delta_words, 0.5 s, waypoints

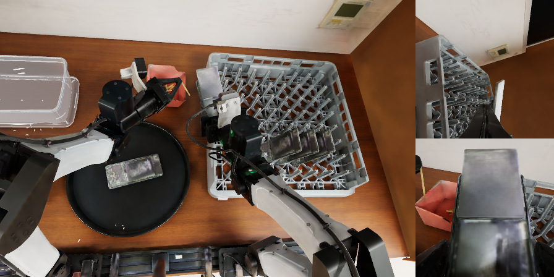R 110 579 341, -25 35 90, 96 -6 29, 73. L 0 550 395, 69 7 72, 30 -93 -19, 1. Camera 760, 14 91 39, 99 -15 0

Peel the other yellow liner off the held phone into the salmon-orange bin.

R left 4 up 3 near 1 tipaway 1 ccw 1 close 19 L left 9 up 3 near 5 ccw 2 close 1
